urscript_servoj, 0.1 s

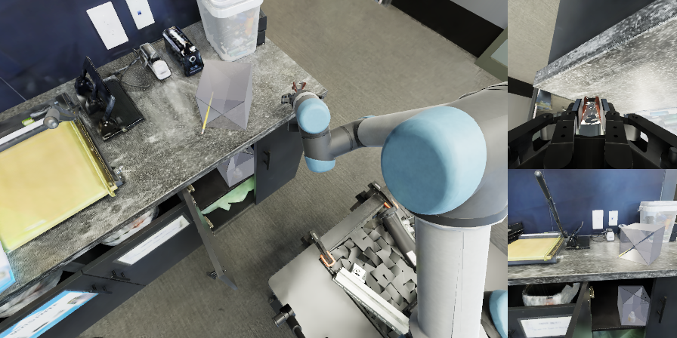R joints -191 -48 106 -196 -109 -164, 731 -88 451, 63 -46 -62, 58 81 -1, 22. Camera 298 384 1147, 37 -25 -89, -56 -83 0
servoj([-3.3310, -0.8463, 1.8464, -3.4234, -1.9110, -2.8663])
rq_move(190)

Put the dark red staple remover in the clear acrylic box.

servoj([-3.3311, -0.8531, 1.8493, -3.4234, -1.9109, -2.8663])
rq_move(254)
